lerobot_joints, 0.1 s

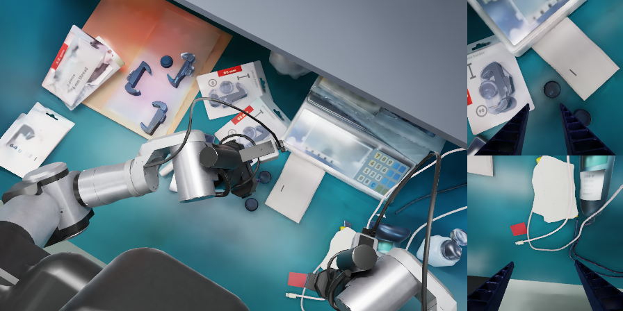R joints -60 -82 65 -133 -79 77 -31, 235 -251 139, 0 0 -100, 16 -99 0, 89. L joints -30 22 -35 -106 25 78 81, 390 21 55, 38 -33 -86, -66 -75 0, 45. Camera 166 -53 1092, 22 12 -97, 50 -87 0
{"right_j1.pos": -59.9, "right_j2.pos": -82.1, "right_j3.pos": 65.3, "right_j4.pos": -133.4, "right_j5.pos": -78.6, "right_j6.pos": 76.8, "right_j7.pos": -30.9, "right_grip.pos": 86, "left_j1.pos": -29.6, "left_j2.pos": 22.2, "left_j3.pos": -35.3, "left_j4.pos": -105.7, "left_j5.pos": 24.7, "left_j6.pos": 78.2, "left_j7.pos": 80.6, "left_grip.pos": 44}

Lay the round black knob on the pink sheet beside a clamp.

{"right_j1.pos": -59.9, "right_j2.pos": -82.1, "right_j3.pos": 65.3, "right_j4.pos": -133.4, "right_j5.pos": -78.6, "right_j6.pos": 76.8, "right_j7.pos": -30.9, "right_grip.pos": 87, "left_j1.pos": -29.8, "left_j2.pos": 21.7, "left_j3.pos": -35.8, "left_j4.pos": -105.0, "left_j5.pos": 24.8, "left_j6.pos": 77.9, "left_j7.pos": 81.1, "left_grip.pos": 45}
